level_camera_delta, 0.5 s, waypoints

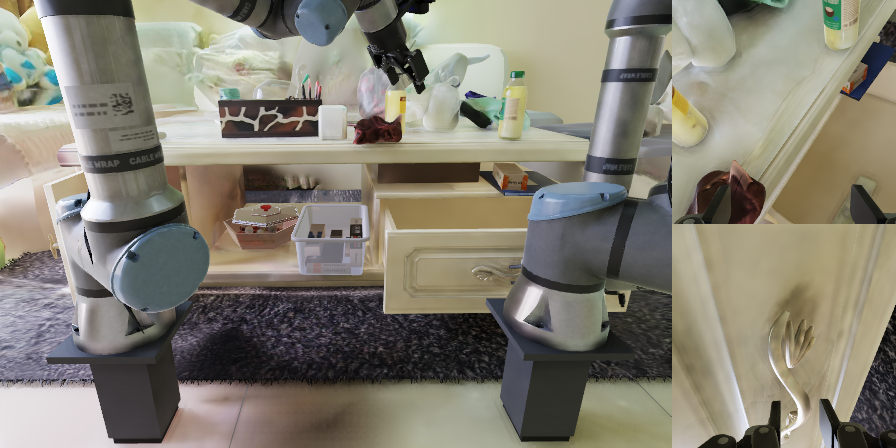R 377 382 762, -57 41 71, -1 86 -50, 30. L 160 6 940, 44 73 52, 56 23 -80, 80. Camera 493, 0 33 94, 100 1 0

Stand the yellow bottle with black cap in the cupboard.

R500500500500500500499 L465513667501454464499
